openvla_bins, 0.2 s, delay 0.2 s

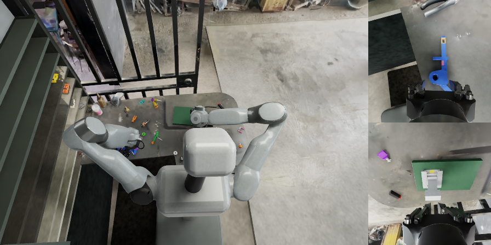R 88 -81 1330, 5 -19 98, -100 -7 4, 20. L -371 191 1315, -34 40 85, 22 -84 49, 66. Camera 1283, 0 -49 -87

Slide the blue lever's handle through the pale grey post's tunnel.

128 128 128 128 128 128 57 125 130 134 128 128 128 189
